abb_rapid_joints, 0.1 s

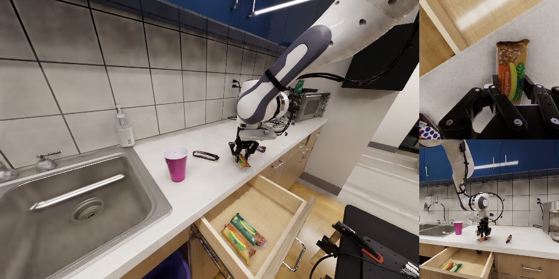R joints -5 26 -4 -117 3 143 19, 590 -98 206, 0 0 -100, 54 84 0, 42. Camera 313 381 553, 65 -63 -42, -68 -73 3
MoveAbsJ [-5.3,26.4,-4.2,-116.9,3.0,143.3,18.7], vmax, fine, tool0;
g_MoveTo 41.8;

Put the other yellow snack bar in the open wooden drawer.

MoveAbsJ [-5.2,24.3,-4.3,-117.4,2.8,141.6,18.7], vmax, fine, tool0;
g_MoveTo 1.4;
